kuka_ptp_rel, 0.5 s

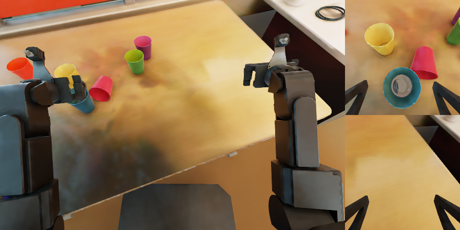R joints -11 10 -2 -106 -3 2 60, 604 -271 134, 84 -8 -54, -1 -99 14, 99. L joints 2 -19 13 115 18 5 -73, 523 356 131, 72 11 -68, 15 -99 0, 99. Torso joints 100. Base. Camera 217 25 508, 49 0 -87, 1 -100 0

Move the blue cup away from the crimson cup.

L: PTP_REL {A1 -1.93, A2 1.28, A3 -1.35, A4 -6.24, A5 -0.96, A6 -0.97, A7 8.09}
L: GRIP(100.0)
